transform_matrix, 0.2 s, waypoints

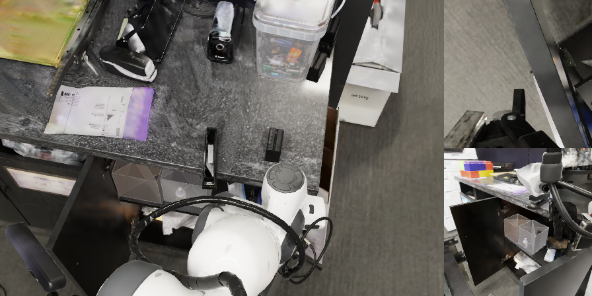R 547 -151 7, 5 -7 -100, 56 83 -3, 62. Camera 87 -118 1139, 51 13 -85, 25 -97 1
matrix: -0.830 0.556 0.045 0.547 0.553 0.830 -0.069 -0.151 -0.076 -0.032 -0.997 0.007; gripper: 0.062

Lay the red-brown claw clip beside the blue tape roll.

matrix: -0.830 0.515 0.215 0.628 0.495 0.857 -0.144 -0.117 -0.258 -0.013 -0.966 0.074; gripper: 0.063
